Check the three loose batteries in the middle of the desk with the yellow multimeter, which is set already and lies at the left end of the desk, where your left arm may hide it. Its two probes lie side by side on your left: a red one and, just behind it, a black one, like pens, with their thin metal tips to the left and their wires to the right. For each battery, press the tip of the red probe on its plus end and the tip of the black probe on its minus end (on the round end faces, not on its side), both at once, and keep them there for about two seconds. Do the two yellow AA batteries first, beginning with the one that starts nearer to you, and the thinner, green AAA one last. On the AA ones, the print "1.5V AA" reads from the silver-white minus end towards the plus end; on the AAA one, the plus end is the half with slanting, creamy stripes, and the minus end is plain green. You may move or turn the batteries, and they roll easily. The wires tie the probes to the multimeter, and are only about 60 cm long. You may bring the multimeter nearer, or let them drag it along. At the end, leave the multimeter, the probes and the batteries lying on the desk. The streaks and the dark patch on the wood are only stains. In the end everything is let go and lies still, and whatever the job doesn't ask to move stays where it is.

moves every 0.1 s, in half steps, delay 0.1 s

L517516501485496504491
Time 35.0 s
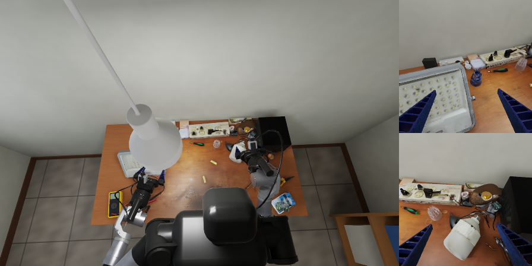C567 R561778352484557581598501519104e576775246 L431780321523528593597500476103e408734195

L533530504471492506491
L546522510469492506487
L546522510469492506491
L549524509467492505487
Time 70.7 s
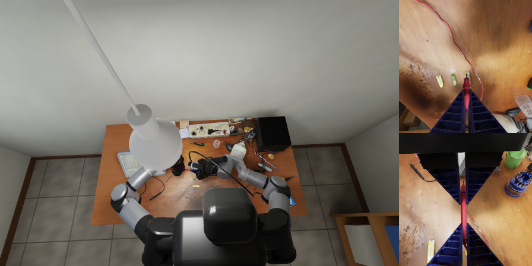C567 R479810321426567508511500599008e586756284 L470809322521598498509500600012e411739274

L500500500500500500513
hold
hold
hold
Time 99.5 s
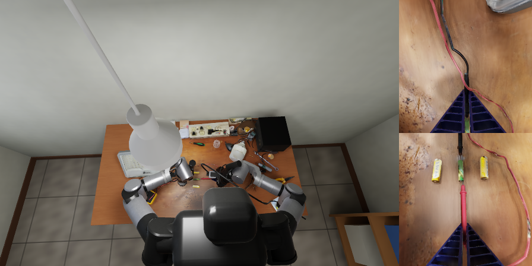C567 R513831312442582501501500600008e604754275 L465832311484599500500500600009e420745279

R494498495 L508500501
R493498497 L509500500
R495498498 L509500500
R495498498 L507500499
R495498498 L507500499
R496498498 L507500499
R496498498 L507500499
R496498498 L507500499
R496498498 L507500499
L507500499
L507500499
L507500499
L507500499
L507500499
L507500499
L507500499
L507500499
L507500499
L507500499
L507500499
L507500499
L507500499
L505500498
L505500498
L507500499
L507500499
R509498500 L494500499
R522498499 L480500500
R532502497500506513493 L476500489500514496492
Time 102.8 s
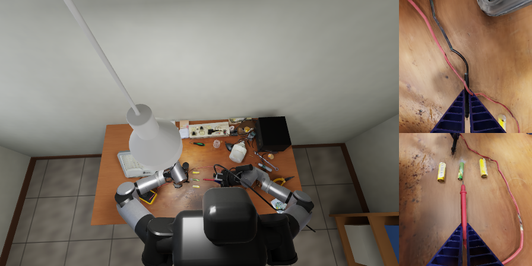C567 R517831309429570506508500600008e611754266 L462832308492600502520500598009e413742274

R523512504501506503493 L482502485499514497492
R516510503 L487502485497514497492
R515510505500504500493 L484504486497512497492
R514510504 L483504488499512497492
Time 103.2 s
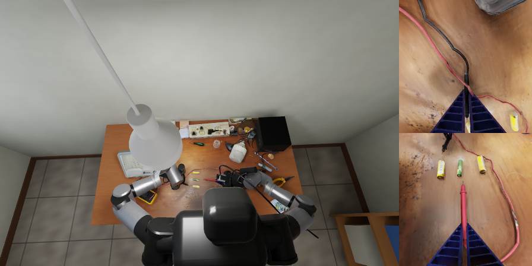C567 R519832309426567509512500599008e613754262 L460833306497600501533499595009e409740272

R514510504e508486510 L486502492498508499492
R511506505e509484515 L488506492498504499492
R514506504 L489510495500504500492
R513506501 L485508495
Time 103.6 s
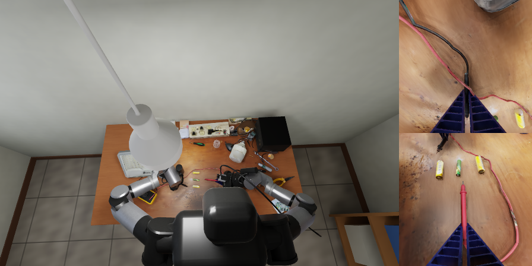C567 R519833309426566509512501599008e614753263 L460834304500600501538499593009e408739270

R512504503 L487504499
R512504503 L489502499
R508504501 L489502499
R506502501 L489502499
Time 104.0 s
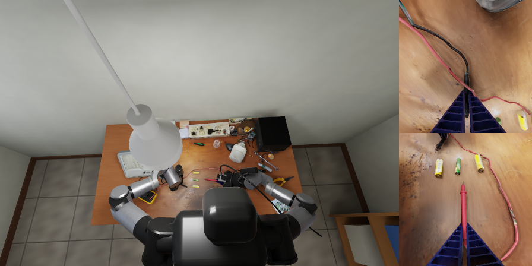C567 R520833309426567509513500599008e614752263 L460834304500600501538499592009e408739270

R504502502 L489502499
L491502500
L494500499
L496500498
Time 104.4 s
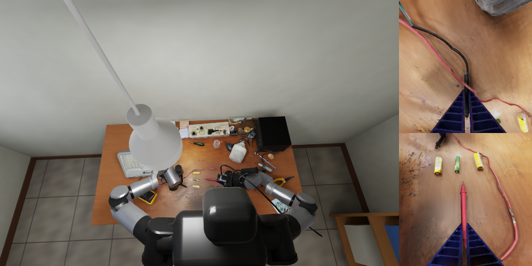C567 R521834309427567509513500599008e614752263 L459834304499600501538499593009e408739270

hold
hold
hold
R500500500502500501521 L500500500498500499520
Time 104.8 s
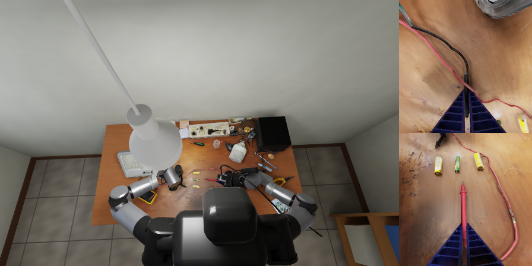C567 R521834309427567509513500599008e614752263 L458834304499600501538500593009e407739270

R500500500502500501521 L500500500498500499520
R500500500500500500516 L499500502500500500515
hold
hold
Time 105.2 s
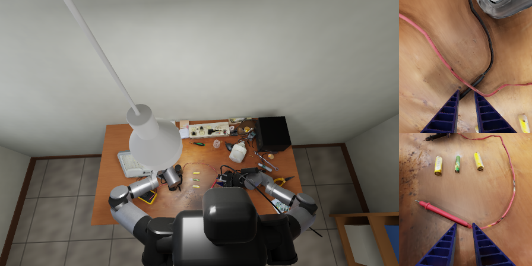C567 R521834309427567510513500599027e614752263 L458835304499600500538500593027e407739270

hold
hold
R507478499 L502476501
R514454498499500497500 L502454501
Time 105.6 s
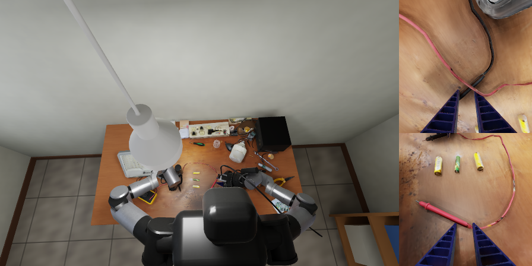C567 R521832309427567509513500599027e616750263 L458833304499600500538500593027e407737270

R521432498500500491514 L501432503502500501514
R521420497500498487514 L500422500500500500514
R523404497500498480527 L502406501500502500527
R527396499500498476520 L501398503502502501520
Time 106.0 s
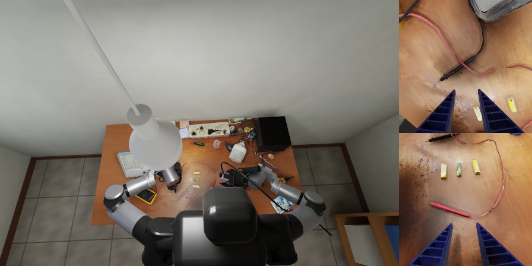C567 R527818308434575508514502599049e621743265 L458817303498600499537501593048e404731271

R511432501501496487511 L502438505503502499511
R501476503 L501480503e497500497
Le500510496
hold
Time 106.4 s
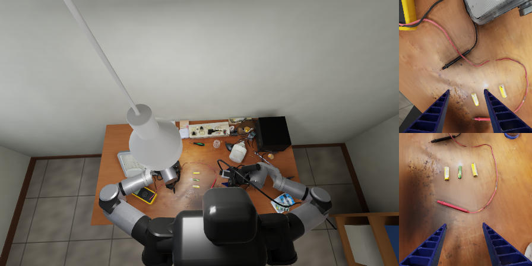C567 R528809308438578508513500599059e623737268 L458809304499600500538500593059e403726271

hold
hold
hold
hold
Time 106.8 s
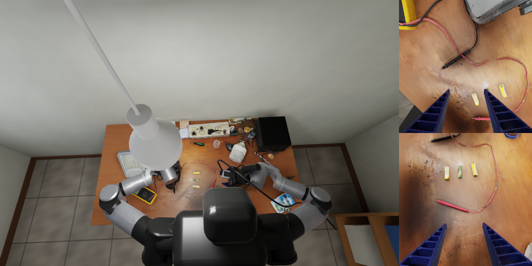C567 R528809308438578508513500599059e623737268 L458809304499600501538500592059e403727271

hold
hold
hold
hold
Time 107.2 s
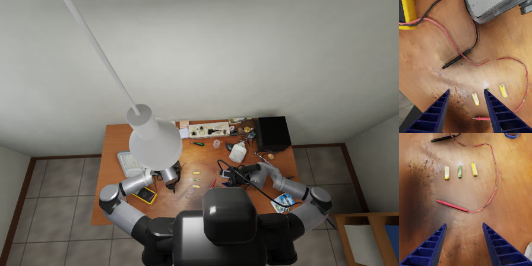C567 R528809308439578508513500599059e623737268 L458809304499600500538500592059e403727271

hold
hold
hold
hold
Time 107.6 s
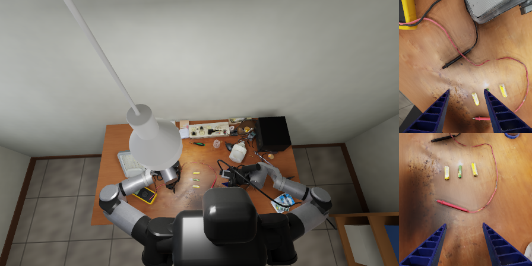C567 R528809308439578508513500599059e623737268 L458809304499600500538500592059e403727271

done
